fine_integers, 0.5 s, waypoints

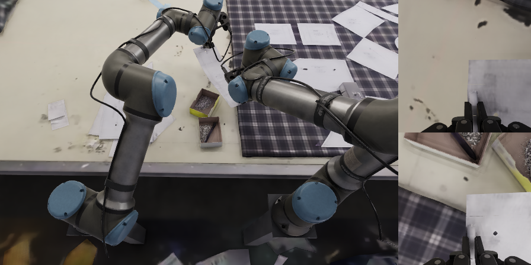R 448 -209 124, 0 0 -100, 90 43 0, 8. L 795 -48 126, 33 5 -94, -84 -43 -32, 8. Camera -180 -17 925, 50 0 -86, 1 -100 1
44834,-20941,12433,-16818,-26489,17,840,79520,-4793,12628,-24502,15366,-3810,837

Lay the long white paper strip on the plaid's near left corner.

32440,-25941,10632,-21156,-23205,-45,27,70498,-22555,10584,-21809,19650,-4350,0
